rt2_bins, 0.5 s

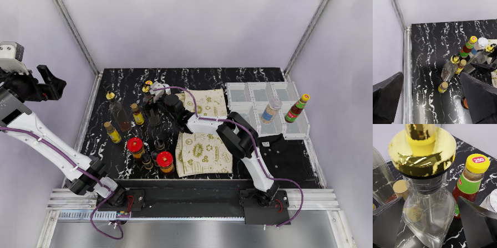R 404 204 168, 62 78 -8, 78 -62 -1, 82. L 249 439 475, 95 -9 -30, -9 -100 1, 86. Camera -189 13 951, 51 1 -86, 0 -100 -1

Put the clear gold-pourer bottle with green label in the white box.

0 128 128 128 129 128 128 32 128 128 128 128 128 128 0
